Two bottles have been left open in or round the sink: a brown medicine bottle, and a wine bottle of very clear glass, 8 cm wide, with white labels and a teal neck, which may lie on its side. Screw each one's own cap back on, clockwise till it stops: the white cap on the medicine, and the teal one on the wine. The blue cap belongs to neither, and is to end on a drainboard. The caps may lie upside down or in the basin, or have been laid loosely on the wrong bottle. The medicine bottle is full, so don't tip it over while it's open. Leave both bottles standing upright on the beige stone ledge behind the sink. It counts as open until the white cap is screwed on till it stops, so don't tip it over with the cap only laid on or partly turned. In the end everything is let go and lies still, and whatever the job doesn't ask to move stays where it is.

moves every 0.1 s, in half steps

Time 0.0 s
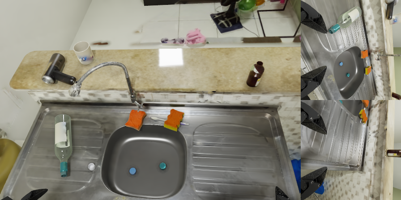C553 R595710309487560579599501516093e569700194 L396709306538558572588502452092e418691194

L506504513500502500500e491502509
L523512547500510498500e464504532
L545524586495522497500e433502565
L563538608490530498500e409496595
L565550612482530505500e401482610
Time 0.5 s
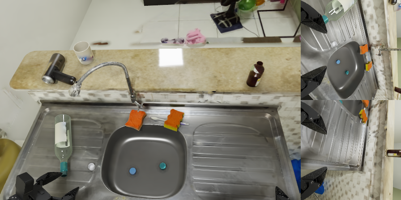C553 R595710309487560579599501516093e569700194 L405715324549561562580498440092e405690207

L553564597478530515500e402464614
L530570576475526524500e411450608
L498570551474518528500e425444594
L478556530478510526500e446448571
L476534514487504518500e468466543
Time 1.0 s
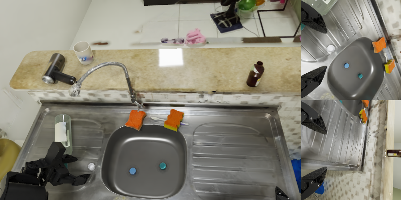C553 R595710309487560579599501516093e569700194 L407731339543581541570499428092e386680229

L489514506495502509500e489486518
L498504502
hold
hold
hold
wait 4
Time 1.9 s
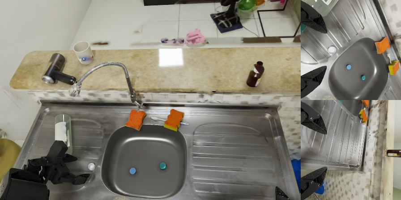C553 R595710309487560579599501516093e569700194 L407732339541582539569500428092e385678231

L504508501500500500473
L509516505500500500473
L513520506500500498464
L515522508500502498477
L515522508500502500489
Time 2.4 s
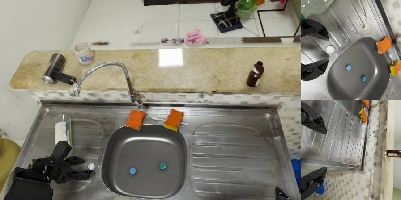C553 R595710309487560579599501516093e569700194 L408736341541582539569500428054e386679233

L513522508
L511514506
L509512505
L509514507
L509512505
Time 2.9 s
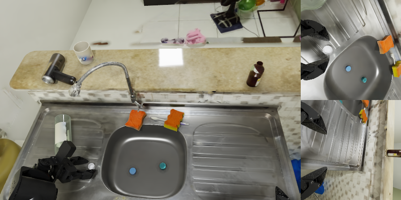C553 R595710309487560579599501516093e569700194 L410740343541582539569500428053e388681234

L504504501500500498460
L502500500500500498460
L502500500500500498460
L504498499500500498475
L504498499500500500475
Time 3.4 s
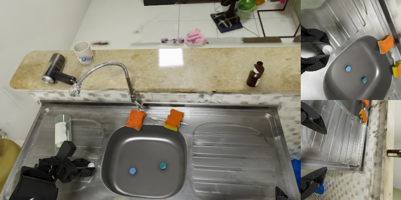C553 R595710309487560579599501516093e569700194 L411740343541582539569500428026e388681234

L504498499500500500475
L502488500
L500476500
L500470502
L498468502
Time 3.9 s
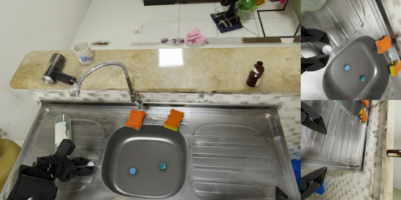C553 R595710309487560579599501516093e569700194 L411736342541582539569499428026e387680235

L500468500
L498468502
L500482502
L498492502
hold
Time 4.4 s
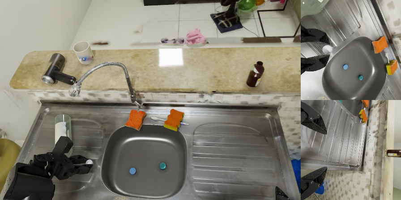C553 R595710309487560579599501516093e569700194 L411732343541582539569500428027e386679236

hold
L510500499499502496490e500500502
L540502496496506488490e505504505
L578506492494510477490e510510515
L620504488490516463490e517516520
L645494482489522455490e523518529
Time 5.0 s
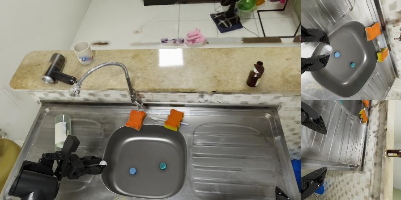C553 R595710309487560579599501516093e569700194 L427732341558575532562485423027e388680238

L667474479488526447490e525520535
L678454471487528441490e530520540
L681430469489530437490e533520544
L673410466488530435490e536518549
L656392464486530435490e538514553
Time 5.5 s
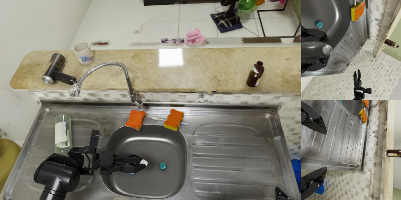C553 R595710309487560579599501516093e569700194 L476712332596526502516449415026e396685249

L634378466486530435490e539510555
L613370471489528437490e539506555
L589372476489526443490e538502553
L568380482488524449490e536500551
L549392491489520455490e533496546
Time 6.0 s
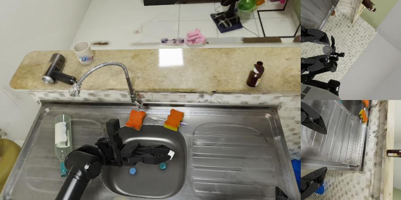C553 R595710309487560579599501516093e569700194 L500677326593471479466445423026e405687262

L536410495490516461490e528496538
L524428498491512469490e523494531
L516450500493510479490e518496524
L510472500496506488490e510498515
L506492499e505500505
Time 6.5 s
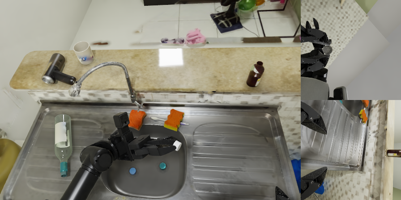C553 R595710309487560579599501516093e569700194 L504663325583451474449450430026e410685269

hold
hold
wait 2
R497494509502498498500e504500501
R492480529506490489500e518500509
R479458560515482478500e535498517
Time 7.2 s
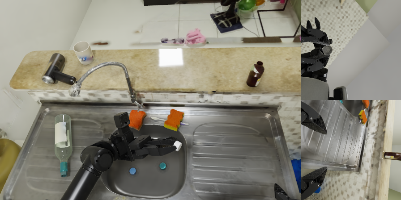C553 R594707314487557581598494520093e572700196 L505663325583450474448450430027e410686269

R462438585524474468500e550496525
R436418601531464461500e564492533
R412404604536460458500e575486541
R383394598540456458500e584478546
R356394580544452459500e588468549
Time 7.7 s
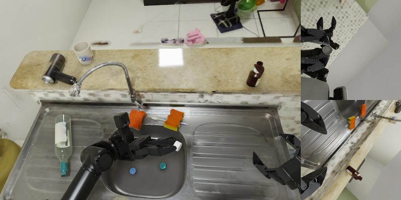C553 R576685337478538590580455539093e588697204 L505663325583450474448450430027e410686269

R336400555547450463500e588458547
R326420524544448469500e586450548
R325438492541448474500e583442544
R339460466536450481500e579434539
R358480442528454488500e570430534
